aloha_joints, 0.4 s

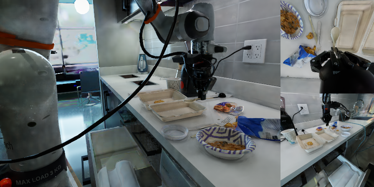R joints -1 13 -1 -115 -3 129 14, 598 -23 96, 2 -3 -100, 25 97 -3, 10. Camera -12 -450 292, 56 79 -24, 81 -58 -4
[-0.017, 0.226, -0.012, -2.006, -0.046, 2.259, 0.247, 0.11]

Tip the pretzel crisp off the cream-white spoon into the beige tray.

[-0.062, 0.229, -0.018, -2.121, -0.002, 2.360, 0.150, 0.00]
